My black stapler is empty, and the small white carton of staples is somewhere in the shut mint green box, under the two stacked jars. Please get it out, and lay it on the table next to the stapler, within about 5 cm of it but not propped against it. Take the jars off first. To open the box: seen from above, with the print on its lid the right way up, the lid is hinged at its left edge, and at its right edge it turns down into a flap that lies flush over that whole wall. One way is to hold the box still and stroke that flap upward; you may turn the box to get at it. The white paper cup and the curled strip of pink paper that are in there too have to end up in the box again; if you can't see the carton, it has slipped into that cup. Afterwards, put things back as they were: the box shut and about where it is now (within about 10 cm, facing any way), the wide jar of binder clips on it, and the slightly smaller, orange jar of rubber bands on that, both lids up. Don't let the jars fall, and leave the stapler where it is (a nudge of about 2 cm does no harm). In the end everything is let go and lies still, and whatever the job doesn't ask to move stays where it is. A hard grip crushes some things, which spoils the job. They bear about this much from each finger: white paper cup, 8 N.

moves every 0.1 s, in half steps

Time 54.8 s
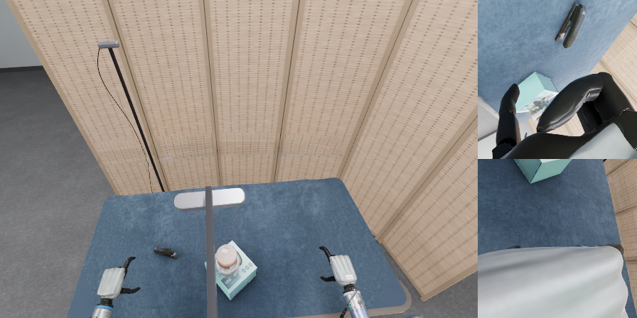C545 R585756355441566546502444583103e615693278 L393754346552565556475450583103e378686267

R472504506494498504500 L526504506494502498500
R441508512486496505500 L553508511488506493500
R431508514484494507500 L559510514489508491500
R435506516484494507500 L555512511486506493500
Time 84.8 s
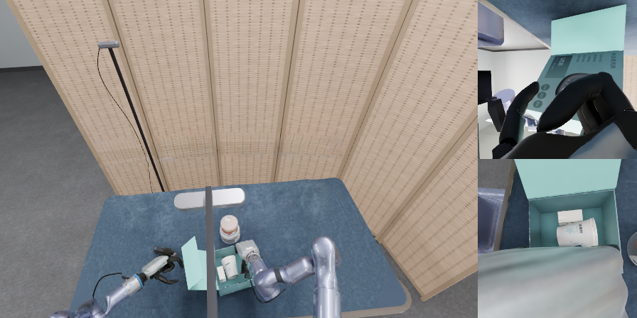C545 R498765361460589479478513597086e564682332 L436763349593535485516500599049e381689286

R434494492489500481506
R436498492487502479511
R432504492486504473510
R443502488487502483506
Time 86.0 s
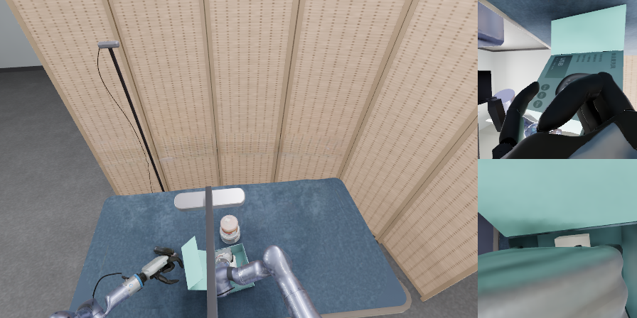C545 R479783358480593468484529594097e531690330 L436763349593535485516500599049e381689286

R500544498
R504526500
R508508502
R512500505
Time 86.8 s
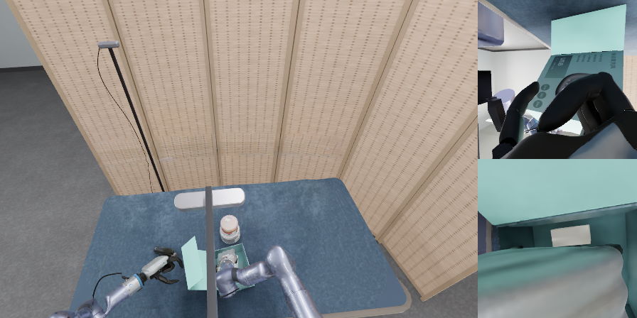C545 R484787359480593468484529594097e534692331 L436763349593535485516500599049e381689286

R520496507
R518498507
R518498507
R506494504
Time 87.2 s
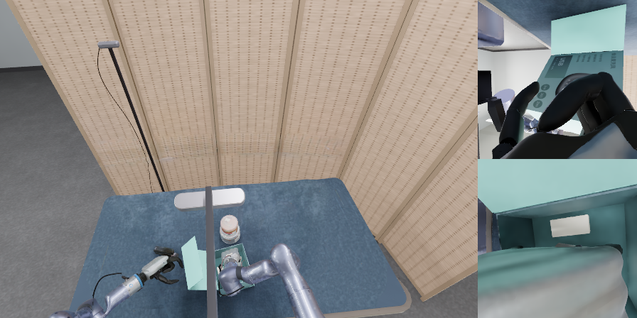C545 R487786360480593468484529594097e538691332 L436763349593535485516500599049e381687286

R496490502
R492456498 L483460509499496514500
R498424502 L465422516496492526500
R502412506 L454402527498492534507
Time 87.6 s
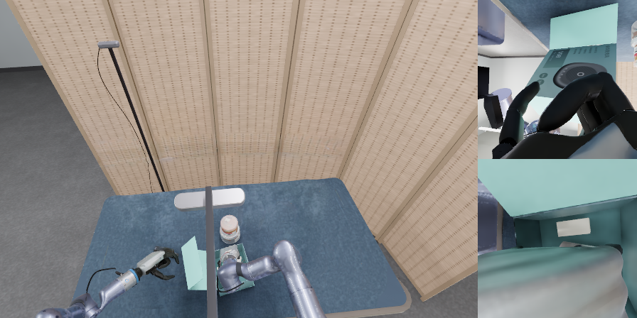C545 R486778360480593468484529594097e538686333 L433755351590542487514503599049e381676284

R506414504 L454406523496492536507
R522438505503500508500 L469414522496492532509
R538460508507500516500 L479428521496492530509
R540480508505500512500 L489450515497496522506
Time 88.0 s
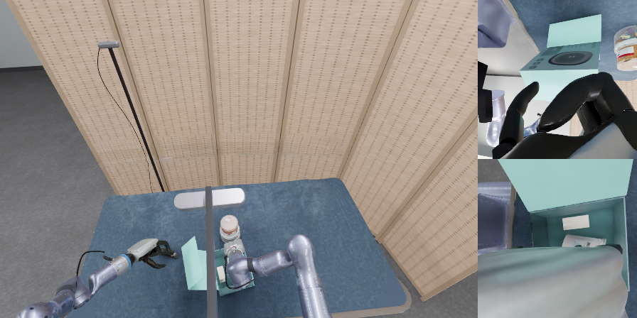C545 R491765361474592470482526595097e550677333 L427737355578562489506509599052e392649280

R547490515509500515500 L507460516499496522509
R559498514513500521500 L527464516496494526509
R563502516511500517500 L529464516499494522506
R559502514509498517500 L539474516499494520508
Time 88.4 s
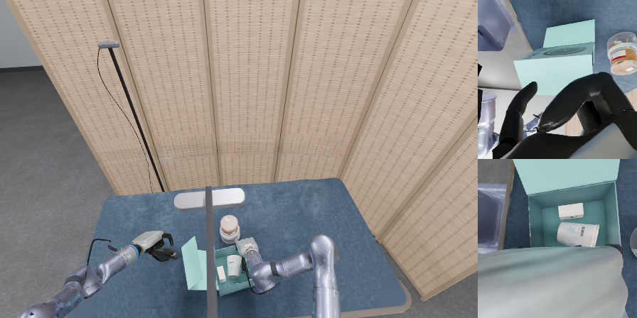C545 R502764363462590477479516596097e567679331 L432730358568573491501512599058e400639277

R559500514511498521500 L551482517497494522508
R561502514511500519500 L559480518497496520505
R536502508505500510500 L531488510499496514500
R528502506503500508500 L526490508497496510508
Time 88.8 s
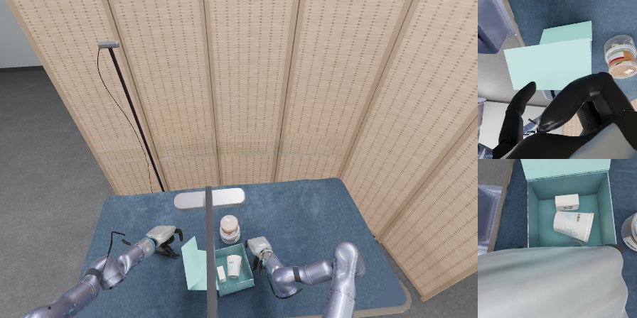C545 R512764365453586482477508597097e583682325 L441727361558581491497513599062e403636276

R526500504505498510500 L528492508497494510508
R532502506505500508500 L534490508499498510505
R522500503504500506500 L524496505501500510500
R518500503504500506500 L512498505501500510500
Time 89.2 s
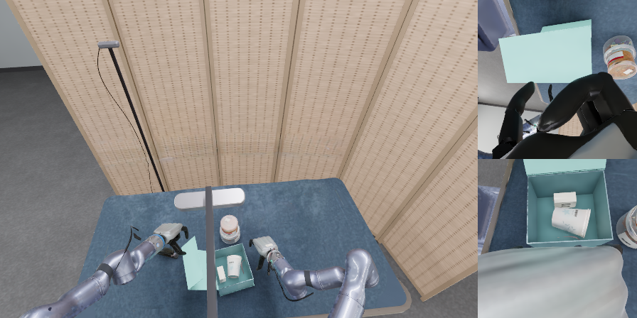C545 R517764366448584484477504597097e591684320 L447726362554584491494514599065e403637278

R516502501504498506500 L512498505500498508500
R514502501 L516496505
R514500503502500504500 L516496503500500504500
R514500505 L514496503500498506500
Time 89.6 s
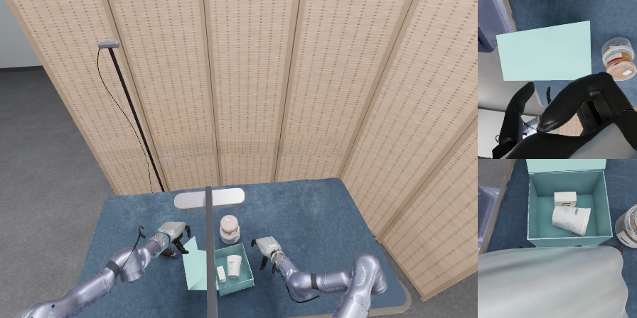C545 R519765366446583485476502597097e595685317 L449725363551585491493514599065e403637280

R514500505502500504500 L514496503
R506498502 L508498502
R504500502
hold
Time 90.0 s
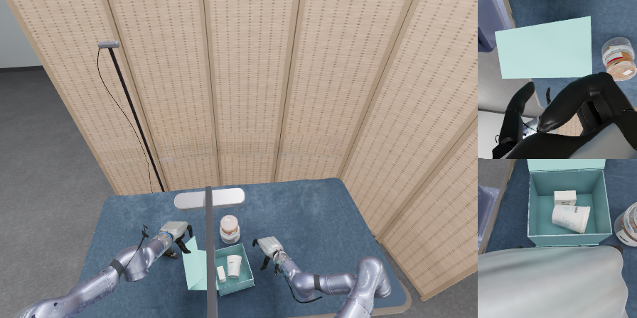C545 R521765366444582485476501597097e597686315 L451725363550586491493514599065e404637283

hold
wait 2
L530504502499498512506
L560508504499496522506
L570506502501500524505
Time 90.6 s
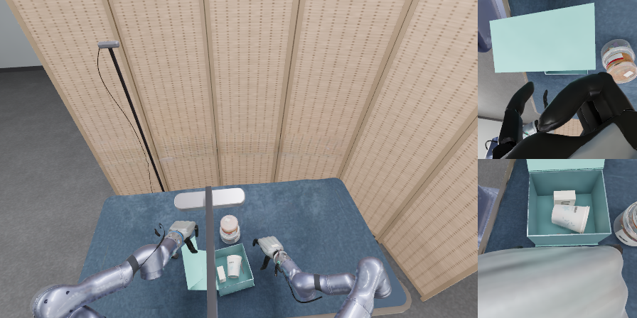C545 R521765367444582486476500597097e597686315 L458726364542590492489514598067e408639292

L554524503500496526505
L550542501498494530505
L536540498498498526505
L528544498499498524505
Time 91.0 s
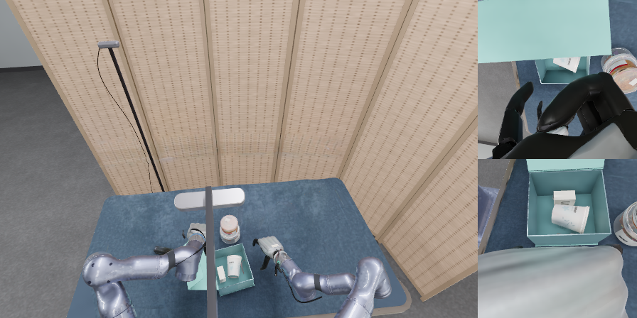C545 R521765367444582486476500597098e597686315 L468733364525596492483512598069e422644310

L520558499500494526500
L522556495499496524500
L518556497499496524505
L520562497500496526505
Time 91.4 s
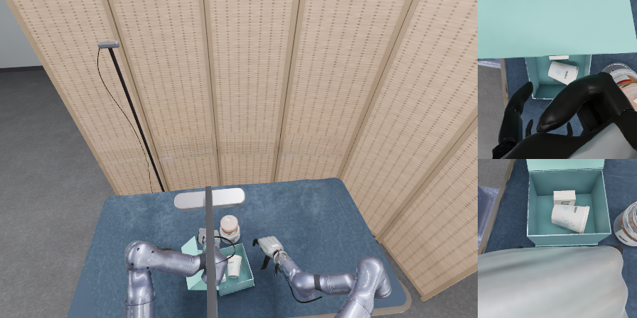C545 R521765367444582486476500597098e597686315 L472745364509599492477510597070e441652320

L522564493498498526500
L522562495499496524500
L520564495498494526500
L518562493499496524500
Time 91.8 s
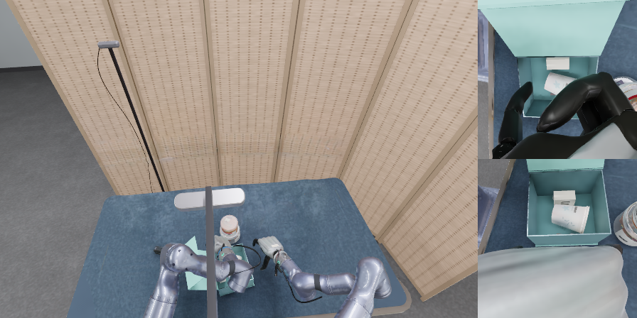C545 R521765367444582486476500597098e597686315 L476757363494599491473507596070e459663323

L514564493499498520500
L510568495499498518500
L506558494499498514500
L500556496500500508500
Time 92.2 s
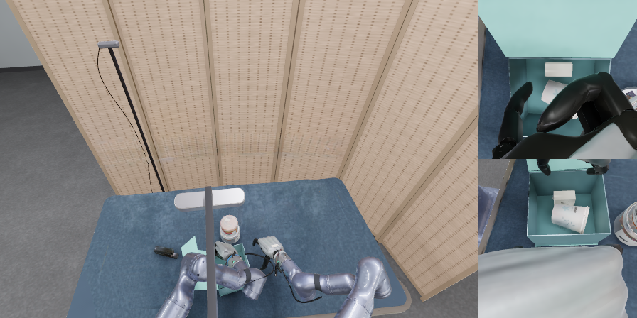C545 R521765367444582486476500597098e597686315 L479771362482598491470504595070e472678322

L494564498
L494552496
L492552498
L492564501
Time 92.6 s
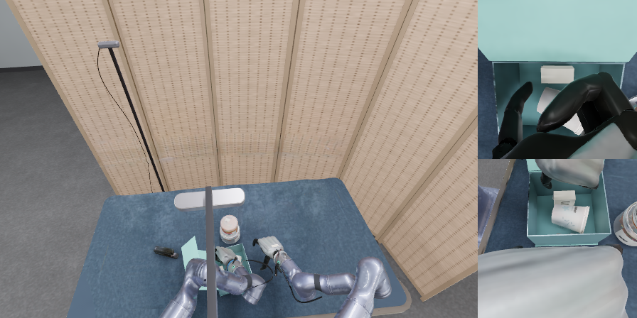C545 R521765367444582486476500597098e597686315 L478782361481598491470503595070e475686321

L494546496
L496532498
L496534502
L494544496
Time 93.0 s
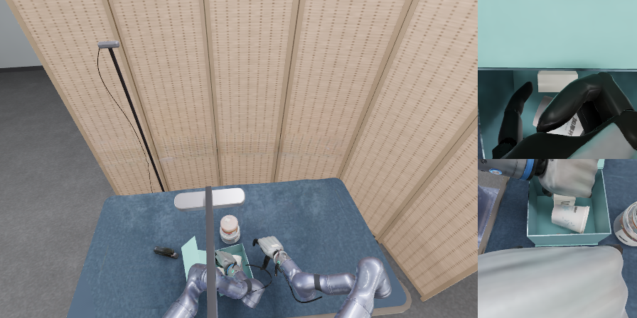C545 R521765367444582486476500597098e597686315 L477790361481598491470503595070e476693320

L494542498
L496526500500500500493
L498512498500500500493
L500506498498498500487
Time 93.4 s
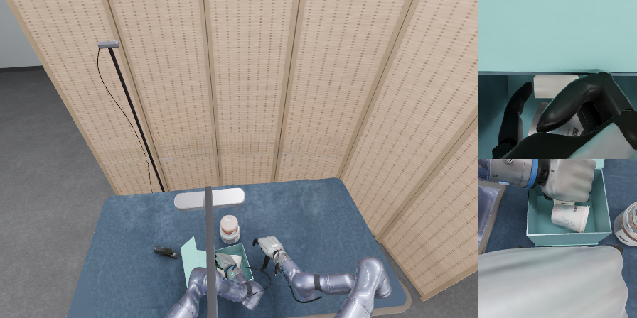C545 R521765367444582486476500597098e597686315 L477794361480598491470503595067e476696319

L498506498498500500487
L500506496498500498487
L500504496498500498487
L502490498498500500487
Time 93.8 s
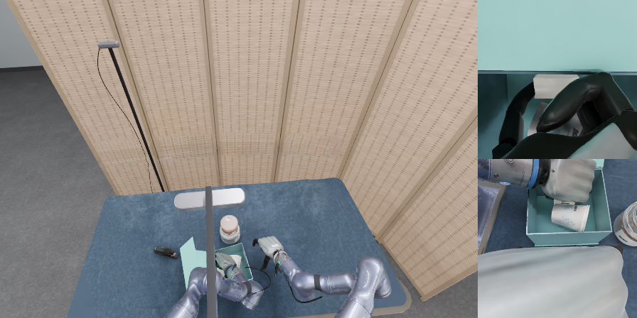C545 R521765367444582486476500597098e597686315 L477794361480598491470503595053e476696319

L504474498498500500493
L506440504500500500493
L507414510504500500493
L509402515
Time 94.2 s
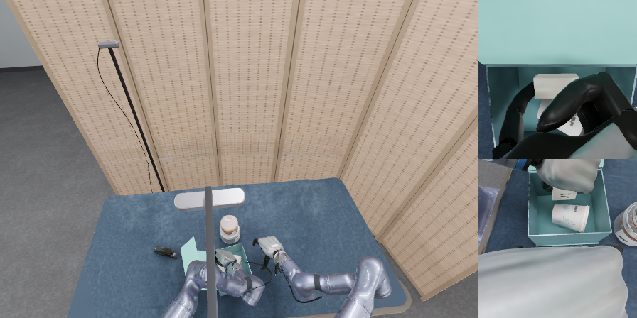C545 R521765367444582486476500597098e597686315 L478785360481598489470504595053e475688321

L507404510
L507404510
L509404509
L506440506
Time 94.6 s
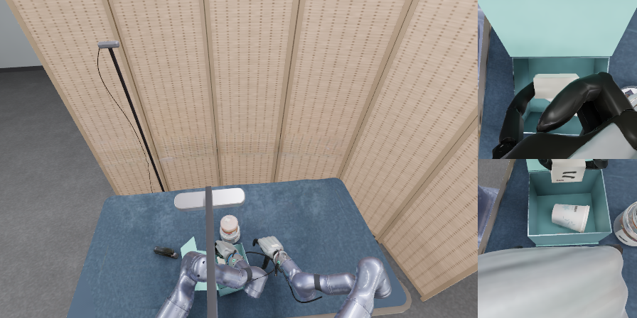C545 R521765367444582486476500597098e597686315 L480765362481598490470504595053e473674321

L502478506
hold
L500496504
L500496504
L500496504
L500496504
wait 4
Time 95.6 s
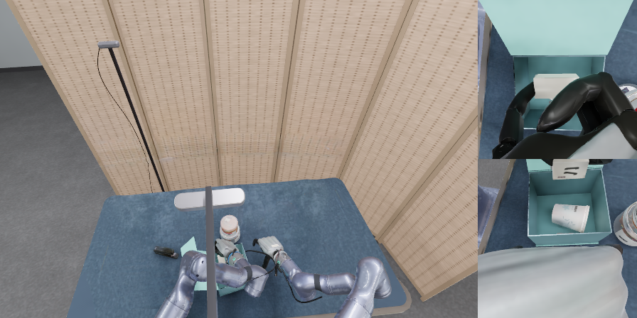C545 R521765367444582486476500597098e597686315 L480764362481598491470503595053e472672321

L481492523498502500490
L461484544496502500490
L452480555496500498490
L455484551496502498490
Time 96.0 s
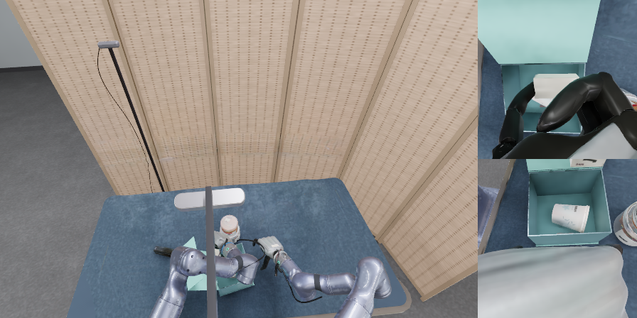C545 R521765367444582486476500597098e597686315 L473761371481597488472506596053e464669323

L455484553496504498490
L455484551
L455482553496502498490
L455482553
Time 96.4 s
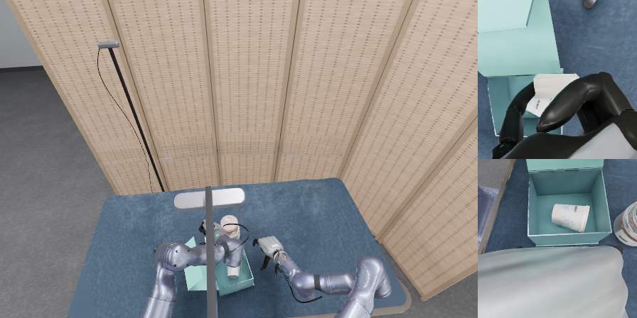C545 R521765367444582486476500597098e597686315 L465757380480597486475509596053e456666325

L455484551496500496490
L449488543496502498490
L441488540498504498490
L446490535
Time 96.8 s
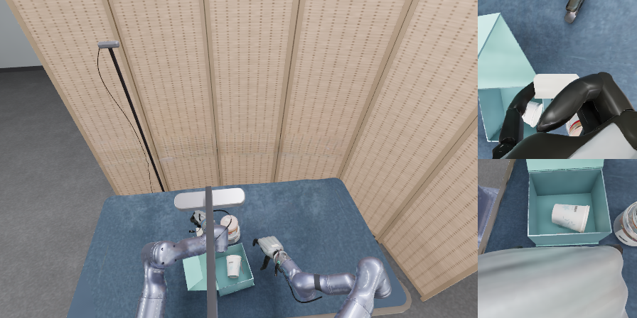C545 R521765367444582486476500597098e597686315 L454754390480597485478511597053e447664326

L440494524502504498490
L435496516506508498490
L431496514508508502490
L431500508508508502490
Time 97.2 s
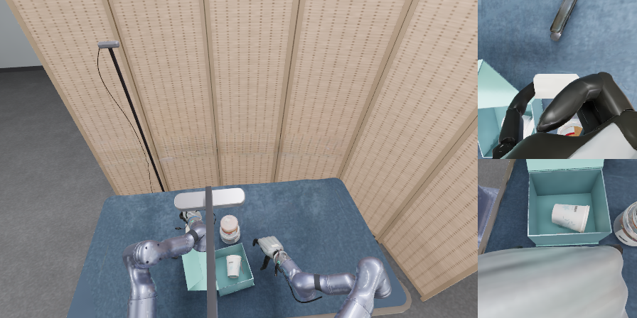C545 R521765367444582486476500597098e597686315 L440752394480597490483506598053e435661324

L430506500508510500490
L430506498508508502490
L437514488506514500490
L439524476506522498490
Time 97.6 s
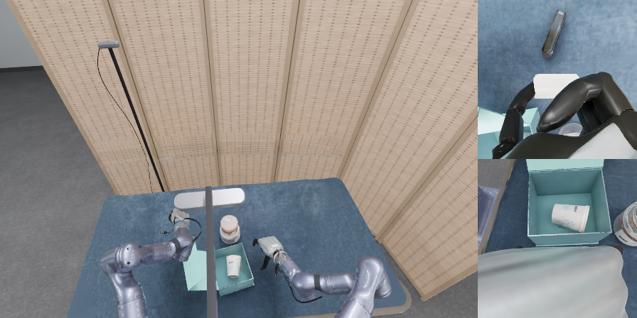C545 R521765367444582486476500597098e597686315 L429754393479598497490501599053e424660322

L445522477504518500490
L456526471502520500490
L462534462502524498490
L462538460500522498490
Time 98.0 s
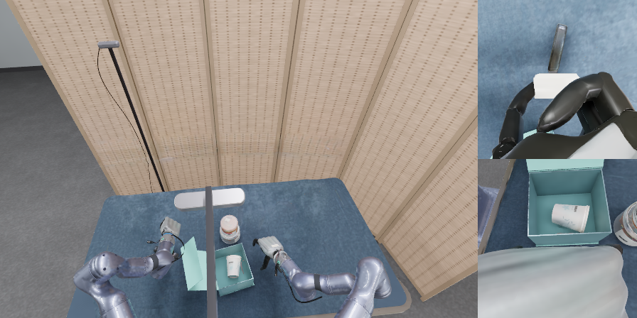C545 R521765367444582486476500597098e597686315 L418761386480598503507498600053e406665313

L470538460502526496490
L475542452504530496490
L479532459505518490490e372676342
L478524463509520491490e424644343
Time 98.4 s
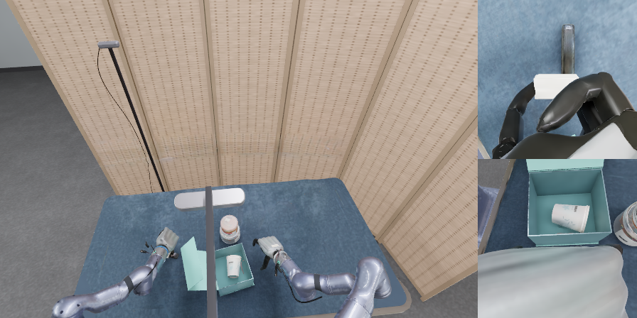C545 R521765367444582486476500597098e597686315 L414768379479597508527498596053e384688292

L487530457504524492490
L519540455500534494490
L524534463502534498490
L530538472498534500490
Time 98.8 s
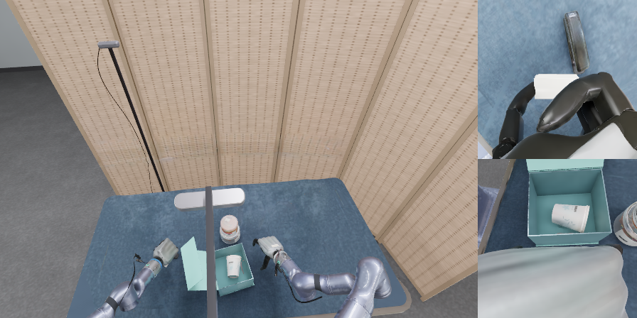C545 R521765367444582486476500597098e597686315 L416775371482597514549497587053e380699276

L533542482494534502490
L530546498492534505490
L531546510490530505490
L519528509494518504490
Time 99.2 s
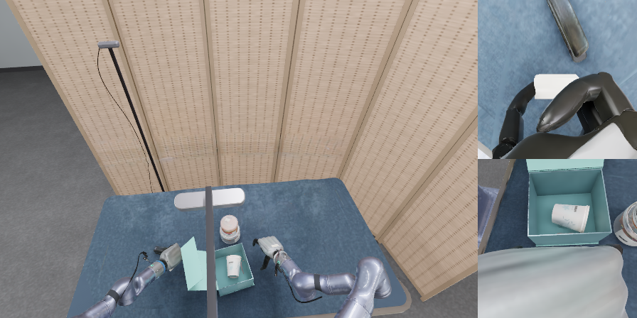C545 R521765367444582486476500597098e597686315 L421784371481597512566503575053e381698282

L512524503498508500490
L506532500
L506534498
L506526496
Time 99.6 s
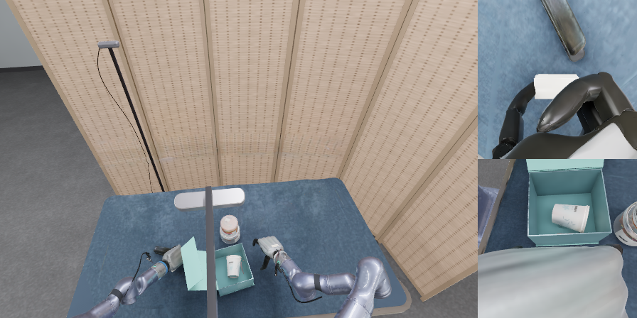C545 R521765367444582486476500597098e597686315 L422790372481597512568504573053e383702284

L504520496
L504516498
L502514498
L502514496
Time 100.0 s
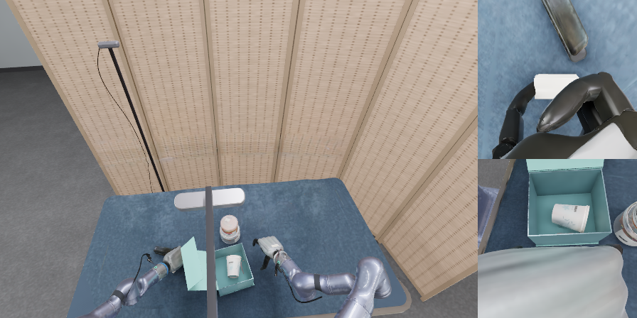C545 R521765367444582486476500597098e597686315 L422793372481597512568504573053e384704284

L504516496
L502516498
L502510498500500498527
L502504496500500498527
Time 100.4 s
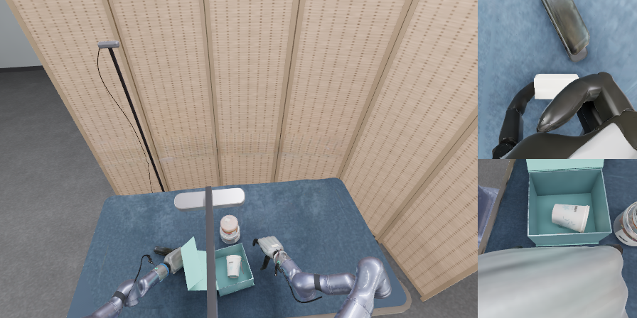C545 R521765367444582486476500597098e597686315 L422795372481597512568504573062e384706284

L502502496498498498514e500494504
L502500498500500498505e500492506
L504500498
L504502496496496496500
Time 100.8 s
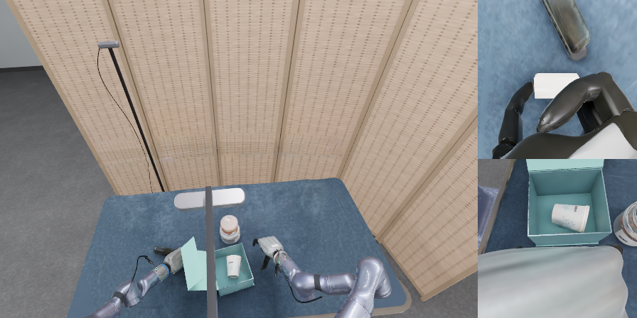C545 R521765367444582486476500597098e597686315 L422795371482598513568503573068e384706284

hold
hold
hold
hold
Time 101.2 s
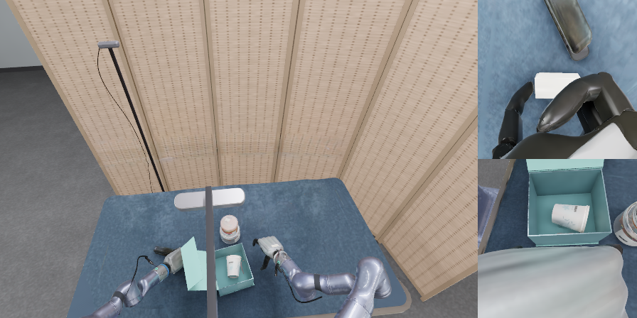C545 R521765367444582486476500597098e597686315 L422796371482598512567504574068e384706284

hold
hold
R499504510 L500470500
R497508520500502502500 L500440500
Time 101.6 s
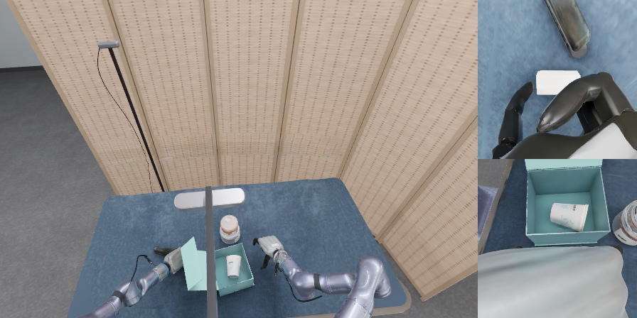C545 R521765368444582486476500597098e597686315 L423792371482598511568504574068e383703284

R495506516 L498448502
R493506516500502504500 L498458496496498494500
R493508522500502506500 L501456490493494488500
R492510526 L503460490487494479493
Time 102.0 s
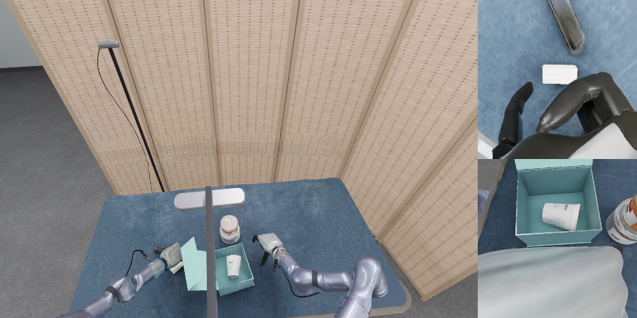C545 R520767373442580487478500598098e596689316 L423782370489599507566502575068e381692285

R492512526500502504500 L505472488484492473493
R492510526498502506500 L501476488484490473489
R492510526498500506500 L505478484482490471490
R492510526500502506500 L505476484482492471489e512456525
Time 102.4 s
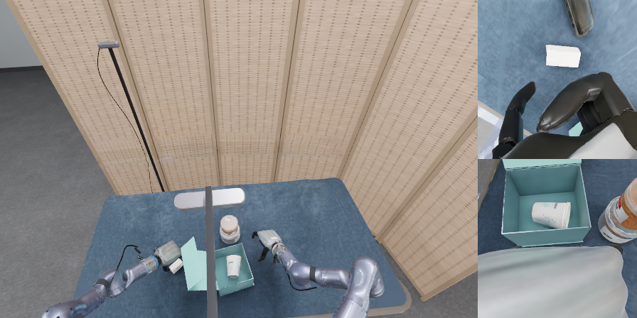C545 R519769378439578487480500598098e595691317 L424777366510599493560499580056e383682289

R491510523 L507476486484492471492
R493510524500500504500 L509476487484490471494
R492510526500502506500 L509480485484492473500
R490510525498502506500 L509480485484492471500
